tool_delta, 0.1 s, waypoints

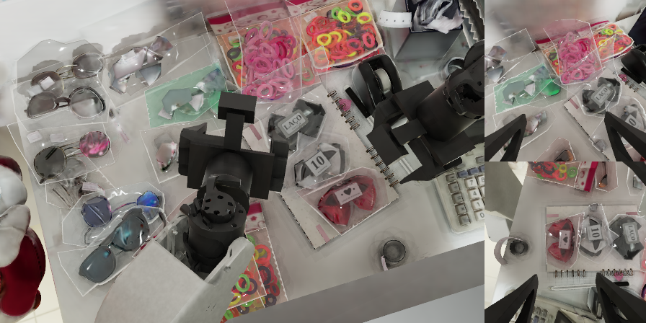R 196 854 242, -40 89 -24, -51 0 86, 66. L -5 863 274, 12 66 74, 99 0 -15, 88. Camera 982, 0 96 26, 100 0 0

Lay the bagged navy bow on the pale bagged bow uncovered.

R500500500500501500501 L457470449498497506502
